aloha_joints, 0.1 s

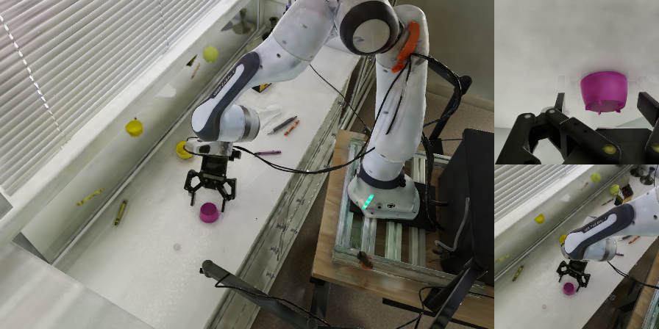R joints -6 16 22 -136 66 144 -135, 465 243 24, -1 65 -76, -100 -5 -3, 88. Camera 196 800 1004, 16 -60 -78, -96 -27 1
[-0.100, 0.279, 0.385, -2.378, 1.151, 2.507, -2.362, 1.00]

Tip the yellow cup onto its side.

[-0.063, 0.153, 0.364, -2.400, 0.900, 2.521, -2.126, 0.99]
